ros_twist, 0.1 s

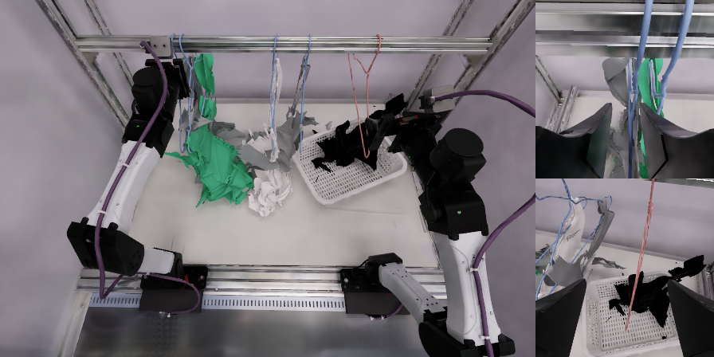R 266 -251 458, 97 24 -1, 24 -97 -1, 88. L 449 265 424, 100 4 -3, 4 -100 0, 31. Camera -178 4 957, 50 2 -87, 2 -100 -1

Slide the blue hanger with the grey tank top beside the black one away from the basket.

right_twist: {linear: {x: 0.000, y: 0.000, z: 0.000}, angular: {x: 0.00, y: 0.00, z: 0.00}}
right_gripper: {position: 0.088}
left_twist: {linear: {x: 0.026, y: 0.001, z: -0.003}, angular: {x: 0.00, y: 0.00, z: 0.00}}
left_gripper: {position: 0.030}
